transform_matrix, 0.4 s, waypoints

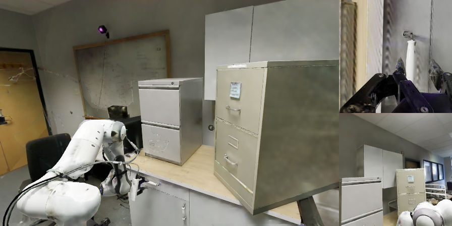R 608 192 -62, 89 -26 -38, -40 -3 -92, 44. Camera -180 -548 744, 81 53 -24, 54 -84 -4
matrix: -0.227 -0.402 0.887 0.608 -0.965 -0.026 -0.259 0.192 0.128 -0.915 -0.383 -0.062; gripper: 0.044

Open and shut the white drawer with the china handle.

matrix: -0.220 -0.429 0.876 0.651 -0.966 -0.027 -0.256 0.198 0.134 -0.903 -0.408 -0.082
